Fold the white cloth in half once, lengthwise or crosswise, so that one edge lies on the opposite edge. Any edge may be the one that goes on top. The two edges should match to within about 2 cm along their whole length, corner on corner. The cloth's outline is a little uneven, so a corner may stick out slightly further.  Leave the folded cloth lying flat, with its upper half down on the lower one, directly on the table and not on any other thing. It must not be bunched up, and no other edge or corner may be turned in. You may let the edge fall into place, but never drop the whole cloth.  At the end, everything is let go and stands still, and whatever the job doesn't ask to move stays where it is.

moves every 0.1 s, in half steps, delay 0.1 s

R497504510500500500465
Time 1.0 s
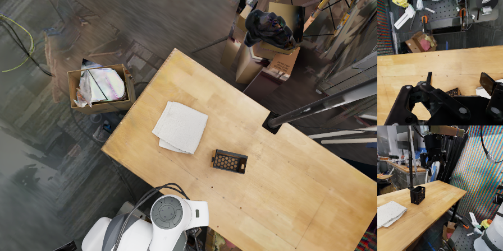C583 R497743201508597478426520565088e448673104

R495508518502498500465
R482524559504496502468
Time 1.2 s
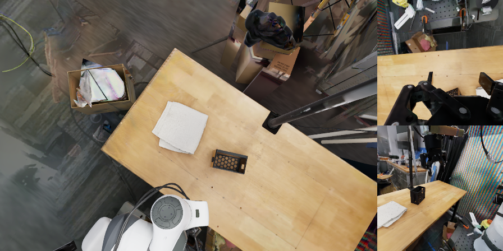C583 R497743201507597478426520565080e449673105

R471538600506492502478
R458556639508490505488
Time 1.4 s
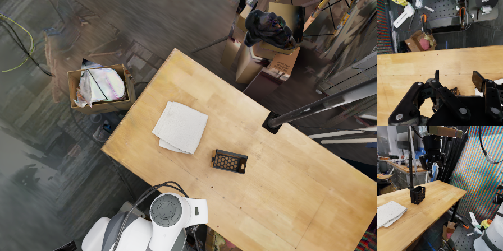C583 R496745204508597479425520563059e449672106

R450566667508490507500
R449572679509492509500
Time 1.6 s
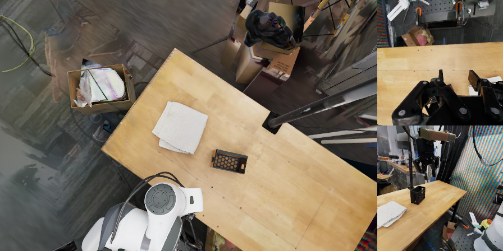C583 R493749212509598482423519561052e452672111

R450574685509492509500
R454576685509492509500
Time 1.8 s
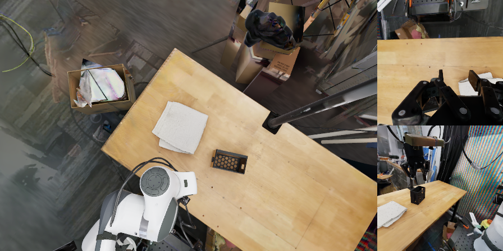C583 R489755224508598484421516559052e457672119

R459576683508490507500
R461582682508490505500
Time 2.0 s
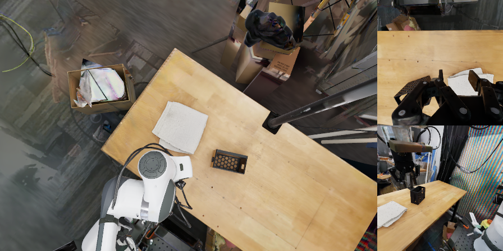C583 R485761236506599487419512557052e462673128

R461586682508490505500
R459592679510490505500
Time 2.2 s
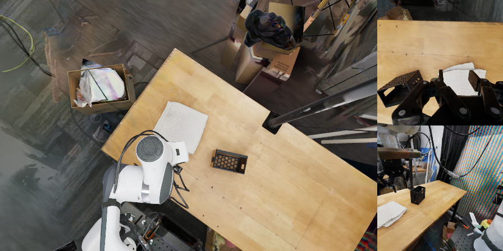C583 R482767248505599489416510554052e467675138

R459596677510490505500
R461604674510492505500
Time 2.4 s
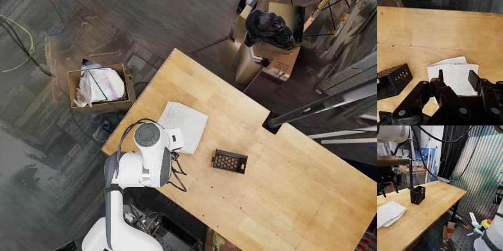C583 R478775259504600491414508551052e472680148

R462610670510492505500
R466618658510492505500
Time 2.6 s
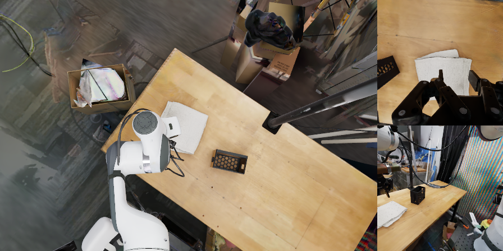C583 R475782270503600494413506548052e475686158

R471624648510492505500
R481612623510494505500
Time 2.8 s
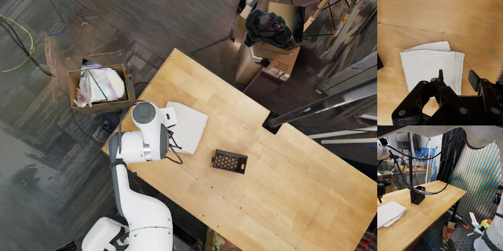C583 R471791280501600496411503545052e477693167

R489598601508496503500
R499564572508496501500
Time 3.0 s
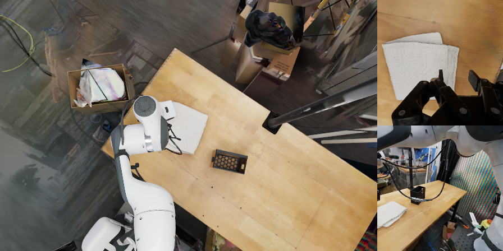C583 R469801287499600497410501544052e478701174

R504534552506498498500
R507508537504498496500
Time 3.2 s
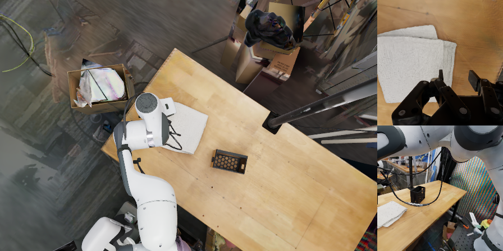C583 R468807291498600498410499543052e478706178

R508494527504498496500
R509492521504498494500
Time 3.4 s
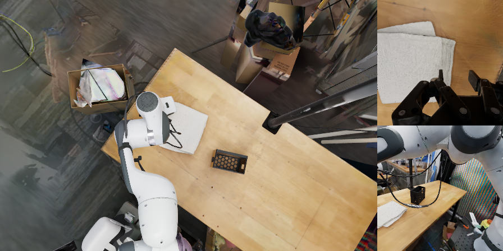C583 R468808293498600499410499543052e479707179

R509494515502498494500
R509496513
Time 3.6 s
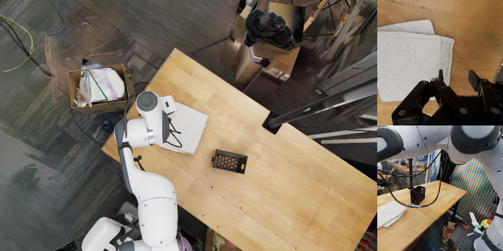C583 R468808294498600499410498543052e478708179

R511496513
R509498511
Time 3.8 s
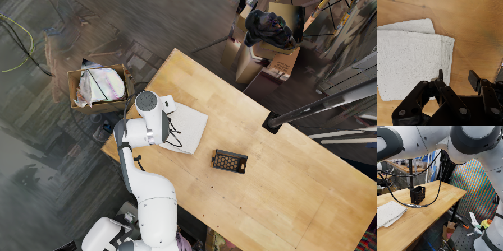C583 R468807294499600499410499543052e478708179

R506500506
R504502502
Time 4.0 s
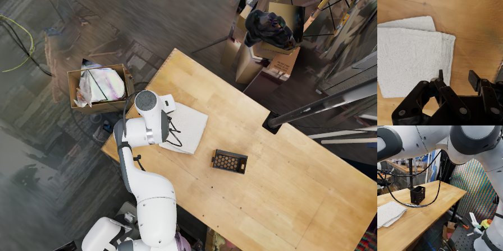C583 R469807295500600500410500543052e478708179

hold
hold
